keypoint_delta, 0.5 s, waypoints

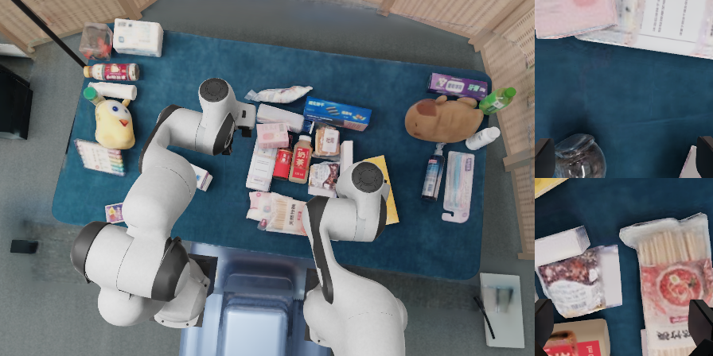R 212 1289 145, 0 100 0, -32 0 -95, 85. L -117 1348 330, 3 99 -10, -8 -10 -99, 85. Camera 1507, 0 99 15, 100 0 0

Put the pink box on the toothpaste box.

R500500500501500504499500495 L617506547519493484484506491
